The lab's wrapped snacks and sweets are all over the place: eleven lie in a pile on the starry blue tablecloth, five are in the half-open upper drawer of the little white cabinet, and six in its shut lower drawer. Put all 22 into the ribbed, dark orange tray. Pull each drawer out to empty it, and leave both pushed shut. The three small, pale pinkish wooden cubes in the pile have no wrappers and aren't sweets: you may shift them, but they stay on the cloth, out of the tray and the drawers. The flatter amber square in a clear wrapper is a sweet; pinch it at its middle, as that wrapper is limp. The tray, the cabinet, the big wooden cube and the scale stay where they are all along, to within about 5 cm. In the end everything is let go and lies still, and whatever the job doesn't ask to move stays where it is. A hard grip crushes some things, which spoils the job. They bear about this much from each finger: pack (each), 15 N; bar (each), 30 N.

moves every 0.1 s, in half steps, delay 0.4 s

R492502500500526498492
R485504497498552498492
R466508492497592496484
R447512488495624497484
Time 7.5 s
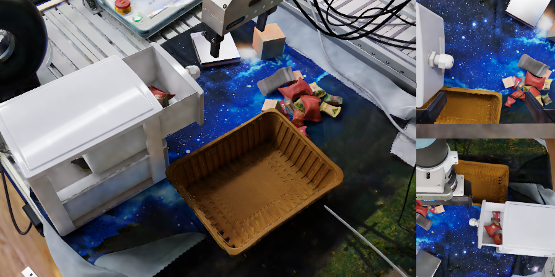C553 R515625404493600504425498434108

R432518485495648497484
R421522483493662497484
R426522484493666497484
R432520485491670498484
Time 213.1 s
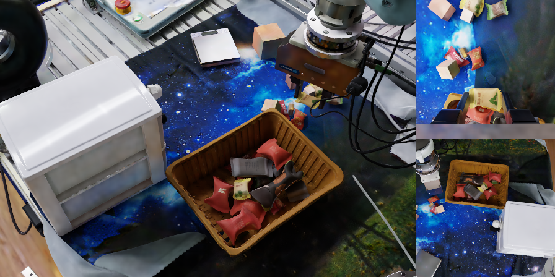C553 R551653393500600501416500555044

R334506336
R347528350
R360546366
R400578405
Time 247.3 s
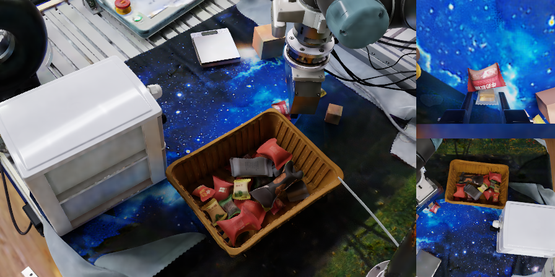C553 R549678409499600500495499400034

R500498500500500500492
R500498500500500500492
R500498500500500500492
R500498500502500500492
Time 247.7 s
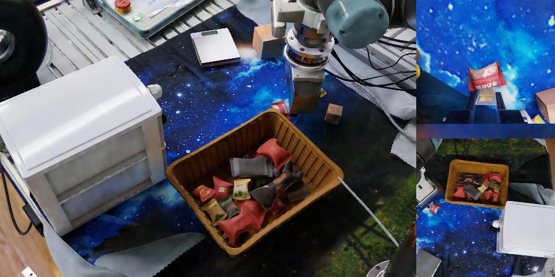C553 R549678409499600499495499400024

R500498502502500500493
R500498502502500500494
R500500502500500500495
R500502500500500500495
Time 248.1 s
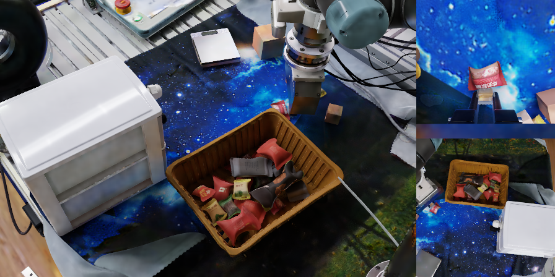C553 R549678409499600499495499400017

R500502498500500500506
hold
hold
hold
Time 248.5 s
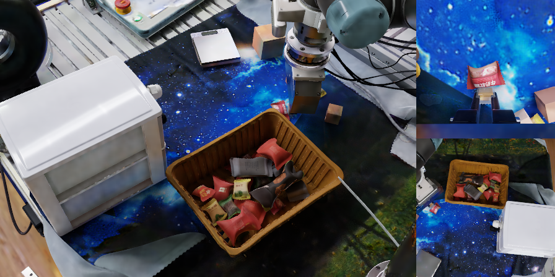C553 R549677409499600500495500400013

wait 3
R500468500
R500436500
R498400498500506500500
R495374497500512500500
R479358474500526500500
R464350450500538500500
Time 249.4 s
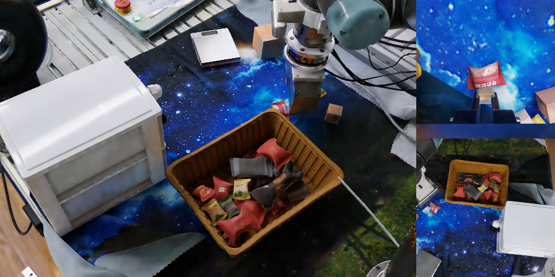C553 R549677409499600500495500400013

R428380400500550500500
R397412357500558500500
R375454325500560500500
R363488306500560500500
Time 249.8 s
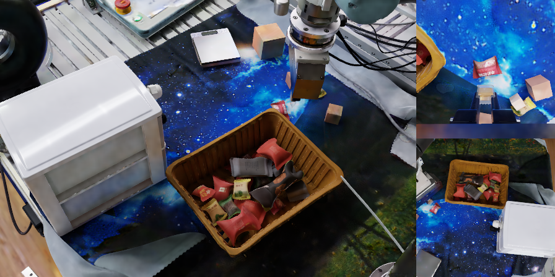C553 R548664408499600500490500401013

R362504301500560500500
R364508300500560500500
R367510306500558500500
R368510310500558500500
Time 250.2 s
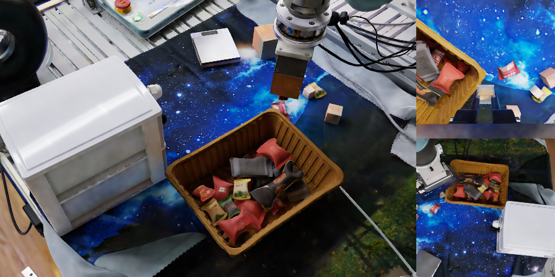C553 R537652393499600500468500405013

R379526326500552500500
R390542340500548500500
R423570387500536500500
R451594428500528500500
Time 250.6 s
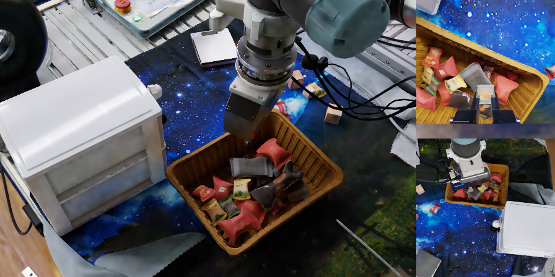C553 R520652369499600501446500416013

R482594469498518500500
R499586496498510500500
R505562505
R505540507
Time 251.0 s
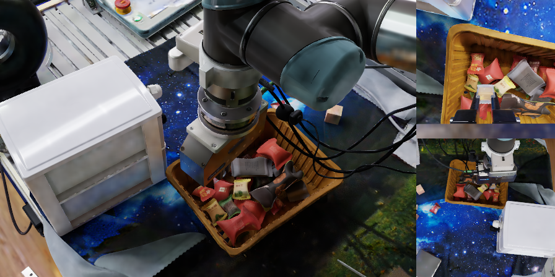C553 R507657351499600501430500429013

R505522505
R503512504
R502506502500500498514
R500504502500500498512
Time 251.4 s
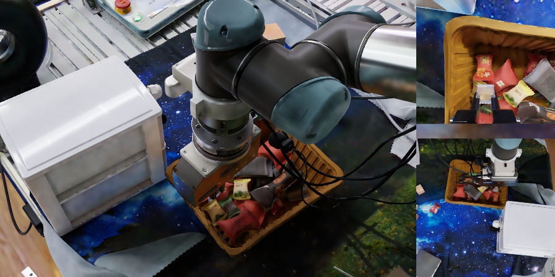C553 R506667348499600501426500433013

R500502500500500500509
hold
hold
hold
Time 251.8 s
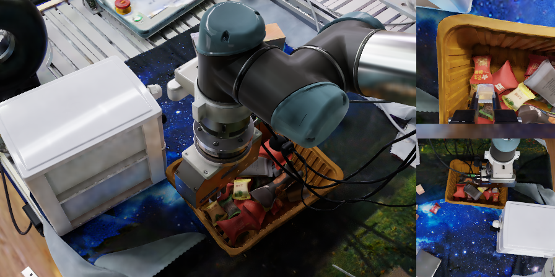C553 R506669349499600500426500433016

hold
hold
hold
hold
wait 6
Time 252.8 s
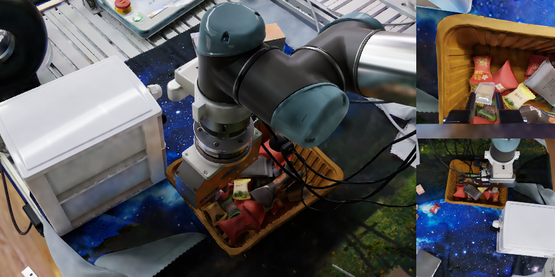C553 R506669349499600500426500433024

R500500500500500498513
R500500500500500498513
R500500500500500498509
hold
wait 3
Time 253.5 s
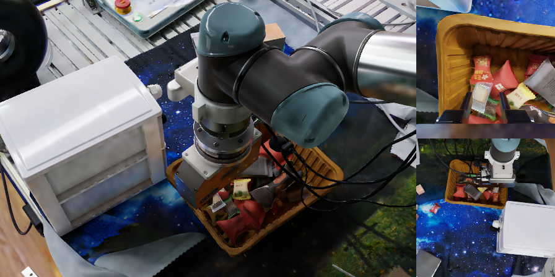C553 R506669349499600500426500433036

R500470500
R500440502500502502500
R506420511500506502500
R512406520500512502500
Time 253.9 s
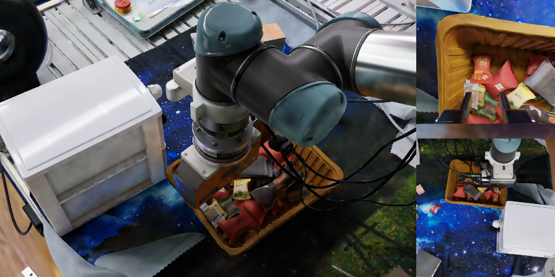C553 R506669349500600500426500433037

R536426560500520502505
R560448598500528500505
R587472644500536500500
R610488678500540500500
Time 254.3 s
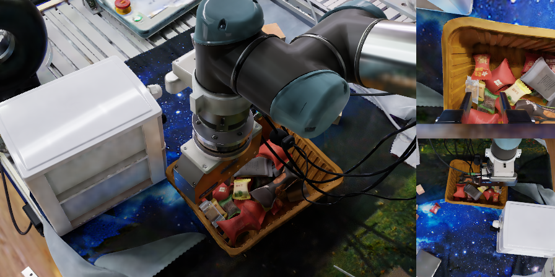C553 R506664349500600500425500433037

R621498697500546500500
R627504704500552500500
R626504702500554500500
R625504702502554500500
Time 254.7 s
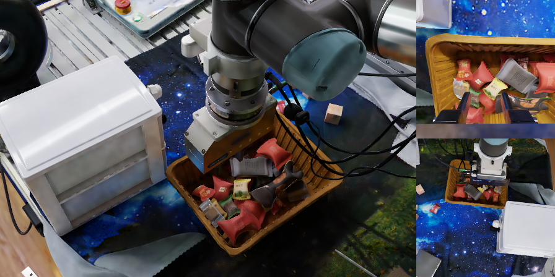C553 R511657357500600500420500440042

R618514691502550500500
R613524684502546502500
R588540642500538502500
R565554604500530502500
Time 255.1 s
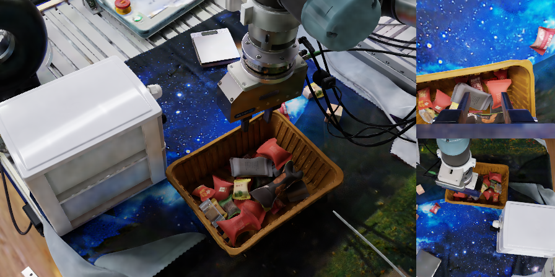C553 R526656383500600500409500459042

R538550558500520500500
R515542524500512500500
R505528505500508500500
R502520498
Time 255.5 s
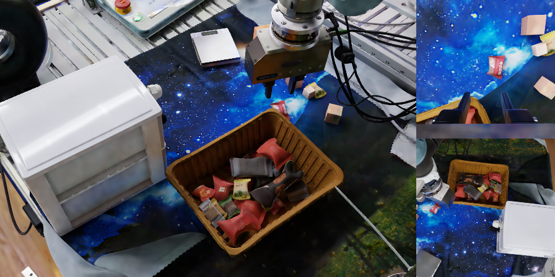C553 R538658403500600501403500476042

R501512496
R502508498
R502504498
hold
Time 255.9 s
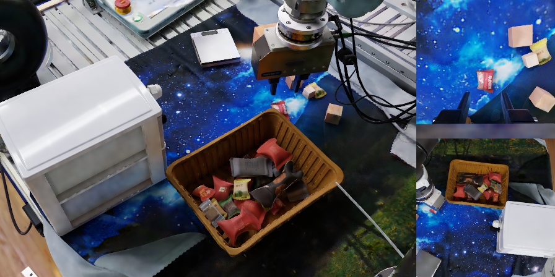C553 R542664410500600501401500484042

hold
R500534500
R500566500
R500586500
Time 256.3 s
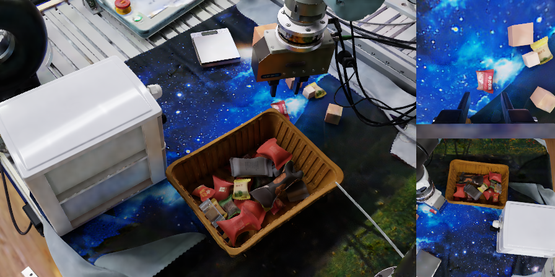C553 R542665409500600500401500485042

R500596500
R500574500
R500550500
R500528500
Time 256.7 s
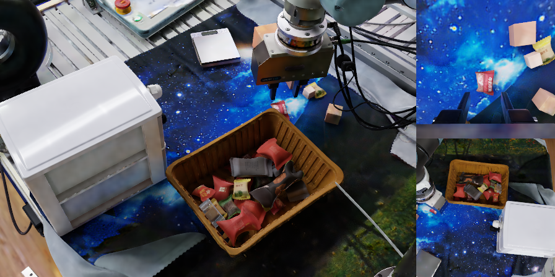C553 R542668409500600501401500485042

R500514500
R500504500
hold
R500496500500498500494
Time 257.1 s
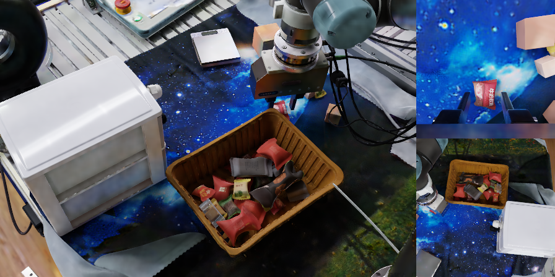C553 R542678409500600501401500485042

R500496500500498500494
R502496500500500500488
R502496500500500500488
R502494500500500500488
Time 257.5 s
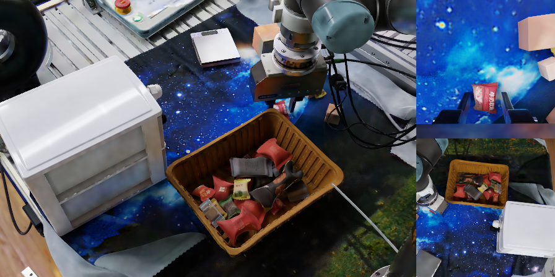C553 R542679409500600501401500485041

R502494500500500500488
R502490498500500500488
R502490498500500500488
R502490498500500500494
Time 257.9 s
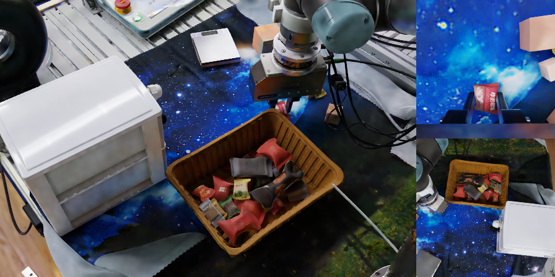C553 R542679409500600501401500485028

R500490500500500500494
R500492500500500500494
R500492502500500500504
R498492502
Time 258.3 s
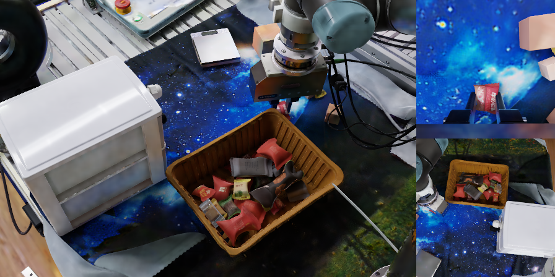C553 R542679409500600500401500485024

R498494502
hold
hold
hold
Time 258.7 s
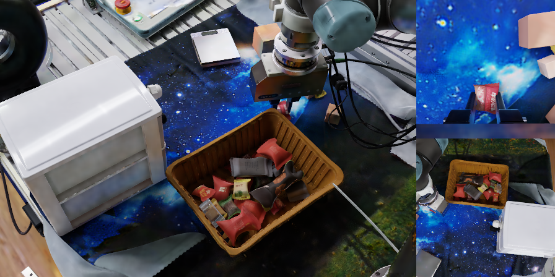C553 R542679409500600500401500485024

hold
hold
R500472500
R500440500
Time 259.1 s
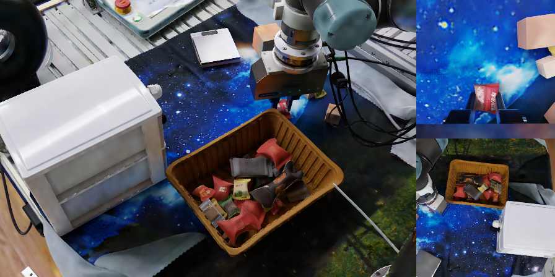C553 R542678409500600500401500485024

R500402498500502500500
R497372496500504500500
R488348480500512500500
R478332461500516500500
R453362415500522500500
R431398375500526500500
R409456332500528500500
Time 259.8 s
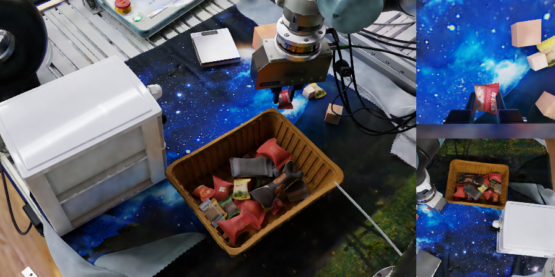C553 R542668409500600500401500486024

R393502303500528500500
R388530289500528498500
R388542287500528498500
R388544291500526500500
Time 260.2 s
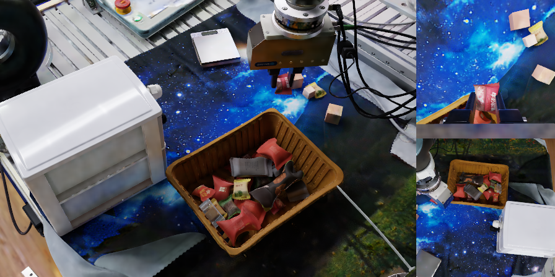C553 R537651401500600501400500494024

R391542295500524500500
R398548310500522500500
R407554322500520500500
R430568367500516500500
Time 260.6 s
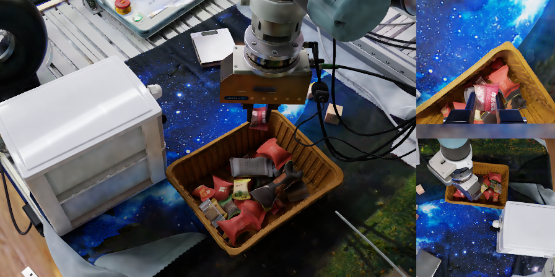C553 R523652377500600501400500506024

R454582407500512500500
R479582453500508500500
R498580488
R505560503
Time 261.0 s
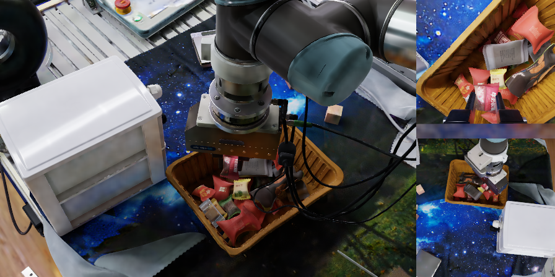C553 R510658354500600501401500515024

R507540507
R507524507
R505514503
R504508501500500498514
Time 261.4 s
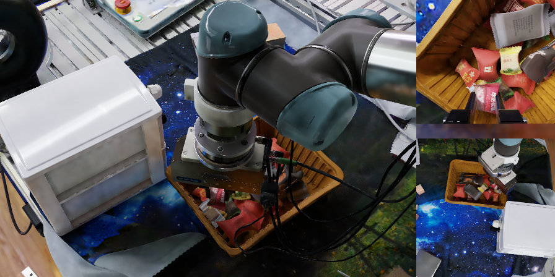C553 R506667346500600501402499519024

R502506500500500498512
R502504500500500498509
hold
hold
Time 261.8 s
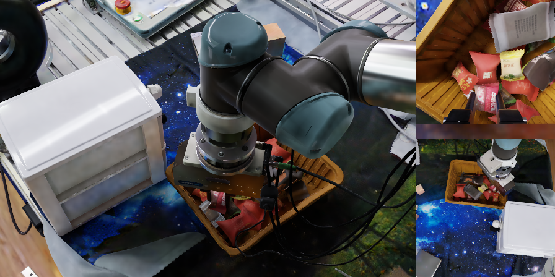C553 R507670347500600501402499520025

hold
hold
hold
hold
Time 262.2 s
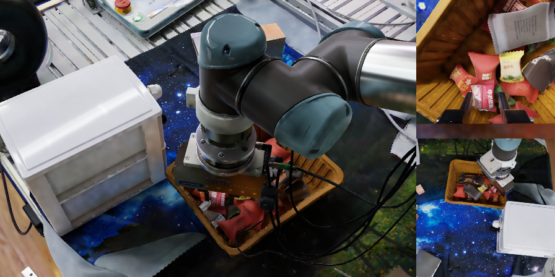C553 R507671347500600501402500520035

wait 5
R500466502
R500434502500502502500
R511410514500508502500
R519396527500514502500
R552418571500526500500
R581442613500534500500
R612470658498542500500
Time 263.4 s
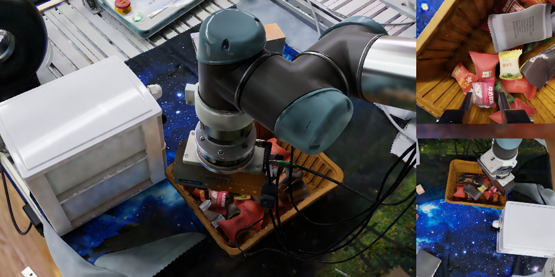C553 R507667347501600501402500520035

R636490688498546500500
R645500700500552500500
R647506702500556500500
R646506700500560500500
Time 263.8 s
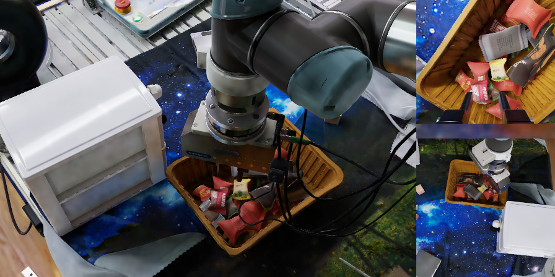C553 R512657354500600501404500529035

R644504698500560500500
R644504698500560500500
R644504696500558500500
R639510691500552500500
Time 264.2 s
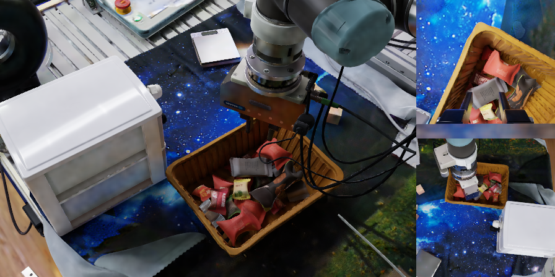C553 R526656375500600501411500545035

R635516684500548500500
R610530648500540500500
R585542612500532500500
R551544565500522500500
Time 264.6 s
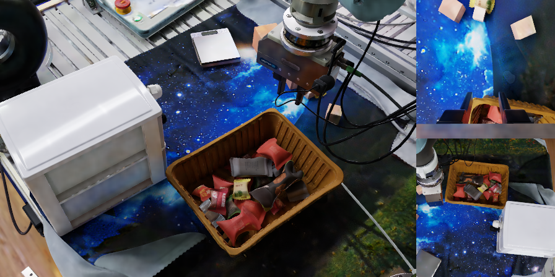C553 R545656401500600501427500568035

R524540530500514500500
R510530510500508500500
R504520501
R502516498
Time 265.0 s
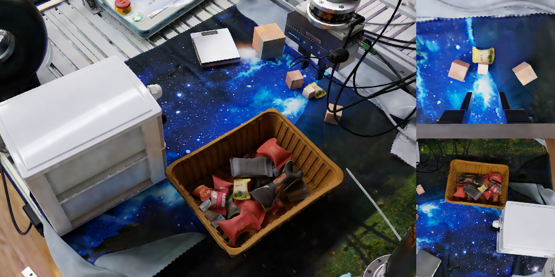C553 R558659420500600501440500580035

R502510498
R502508498
R502506498
R502506498
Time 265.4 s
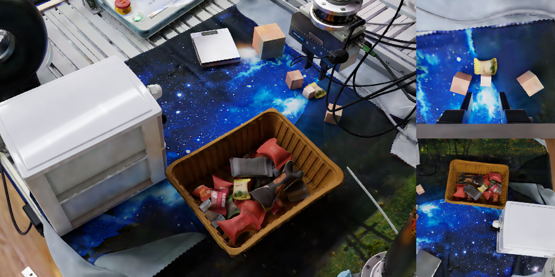C553 R560662423500600501443499582035

R502504500
hold
hold
hold
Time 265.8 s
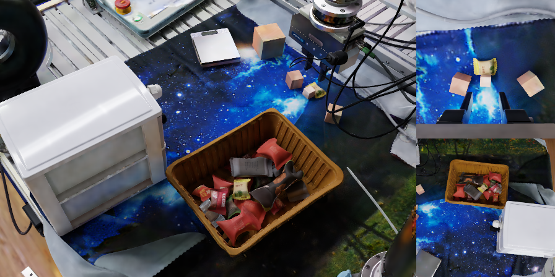C553 R560663423500600501443499582035

R500530500
R500562500
R500584500
R500594500
R500574500
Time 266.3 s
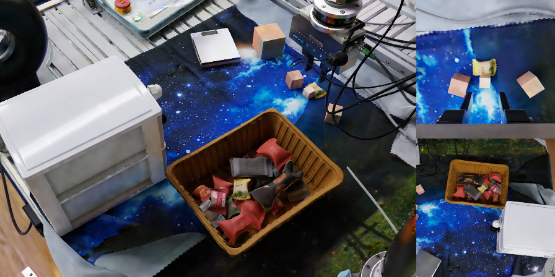C553 R560664423500600501444500583035

R500550500
R500528500
R500512500
R500504500
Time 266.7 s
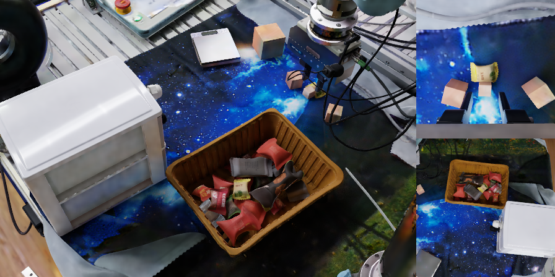C553 R560672423500600501444500583035

hold
R500496500500500500495
R500494500500500500495
R500494500500500500492
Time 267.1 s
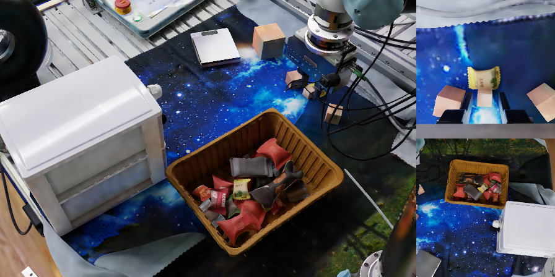C553 R560678423500600501444500583035

R500494500500500500492
R500494500500500500492
R498494502500500500492
R500496502500500500492
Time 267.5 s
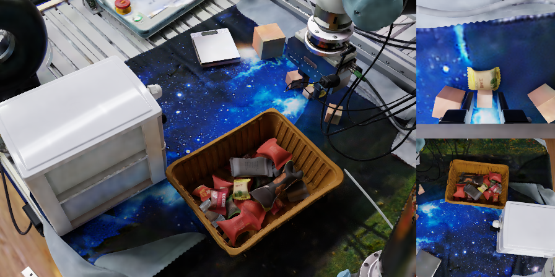C553 R560678423500600501444500583031

R500498502500500500492
R500500500500500500492
R500502500500500500495
R500502500500500500495
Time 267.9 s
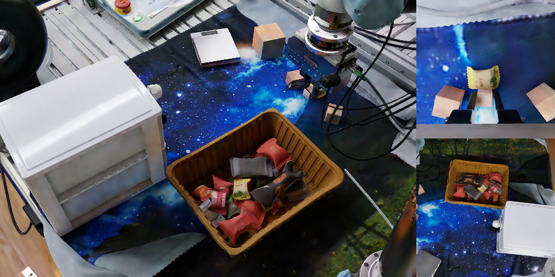C553 R560677422500600500444500583021

R500502500500500500506
hold
hold
hold
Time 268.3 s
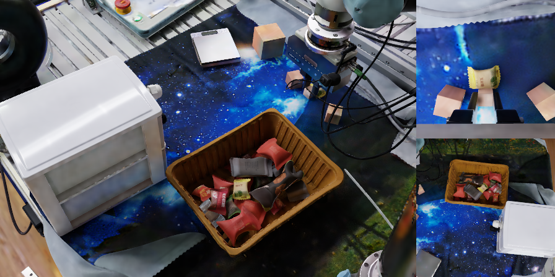C553 R560677423500600500444500583019

R499482496
R498460492
R492456469
R485454452
R475472415
R467490384
R469510390
R474522405
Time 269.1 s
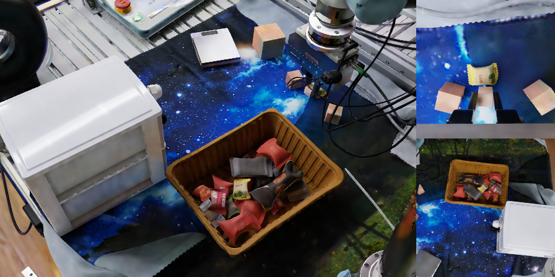C553 R560674422500600500444500583019

R484532446
R494536481
R499528496
R501520504
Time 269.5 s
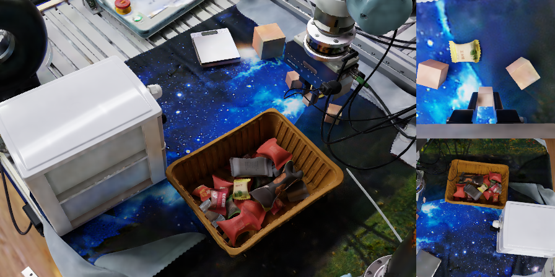C553 R557672410500600500444500583019

R500514502
R500508502
R500504500500500500514
R500502500500500500510
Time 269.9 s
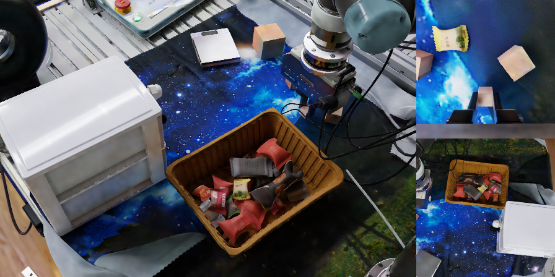C553 R556675406500600501444500583019

R500502500500500500507
hold
hold
hold
